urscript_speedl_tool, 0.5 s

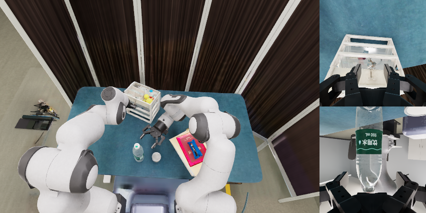R -57 1078 431, -64 13 -76, 77 1 -64, 85. L -170 976 635, 15 91 40, -93 0 36, 42. Camera 1229, 2 84 54, 100 -2 0

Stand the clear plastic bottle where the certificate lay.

speedl(in_tool([0.000, 0.000, 0.000, 0.00, 0.00, 0.00]), a=5) # right
rq_move(0) # right
speedl(in_tool([-0.001, 0.001, 0.000, 0.00, 0.00, 0.00]), a=5) # left
rq_move(129) # left
